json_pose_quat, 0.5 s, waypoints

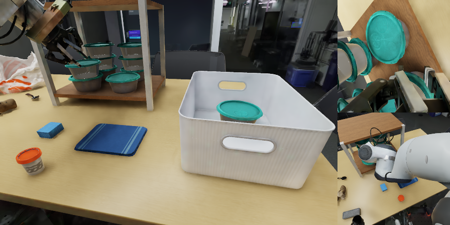R 520 339 216, 64 -2 -77, -76 9 -64, 35. Camera 174 -316 338, 71 54 -46, 59 -80 -2
{"arm": {"position": [0.520, 0.339, 0.216], "rotation": [0.245, -0.631, 0.697, -0.237], "gripper": 0.035}}

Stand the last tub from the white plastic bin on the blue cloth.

{"arm": {"position": [0.597, 0.135, 0.242], "rotation": [0.146, -0.521, 0.830, -0.136], "gripper": 0.034}}
